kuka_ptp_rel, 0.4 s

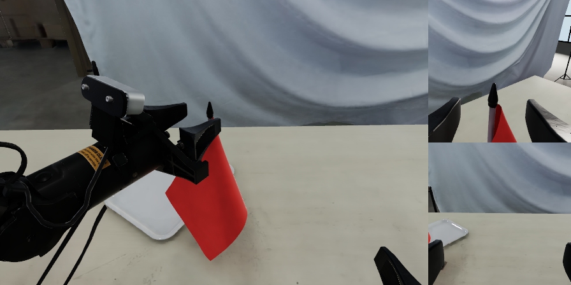R joints 4 1 0 15 10 -11, 184 -266 220, 99 12 -9, 11 -99 -6, 100. L joints -41 92 -45 0 -42 0, 352 -19 278, 75 -66 -1, -66 -75 -1, 56. Camera 20 -52 482, 81 2 -59, 1 -100 -1

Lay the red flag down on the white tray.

L: PTP_REL {A1 0.01, A2 2.82, A3 -3.57, A4 0.02, A5 0.76, A6 -0.02}
L: GRIP(54.5)
